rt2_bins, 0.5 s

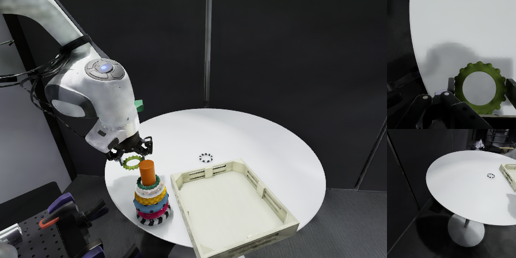R 400 27 125, 19 30 -94, 87 -49 2, 65. Camera 185 -484 536, 60 63 -49, 72 -69 0

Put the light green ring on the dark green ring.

0 127 78 188 129 128 128 133
